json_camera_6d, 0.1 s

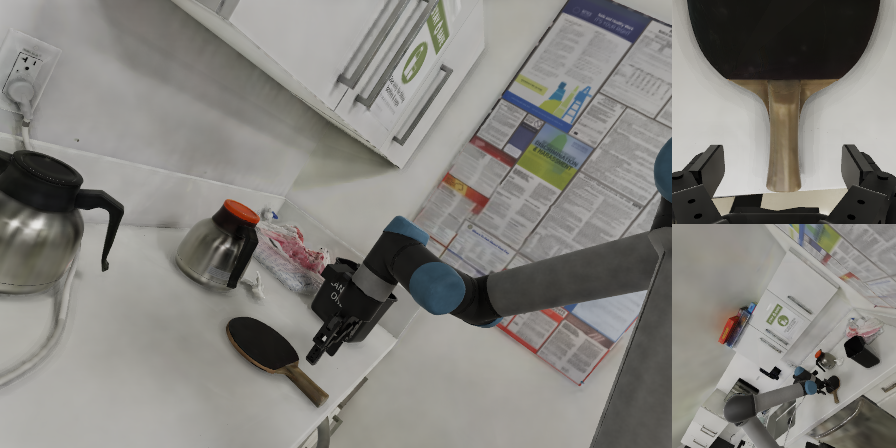R -26 249 806, -55 82 16, 40 9 91, 74. Camera 430, 55 -82 -16
{"arm": {"position": [-0.026, 0.249, 0.806], "rotation": [-0.732, -0.566, 0.379, 0.402, 0.090, 0.911], "gripper": 0.074}}

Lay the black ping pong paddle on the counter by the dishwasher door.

{"arm": {"position": [-0.042, 0.271, 0.811], "rotation": [-0.733, -0.559, 0.387, 0.408, 0.094, 0.908], "gripper": 0.066}}
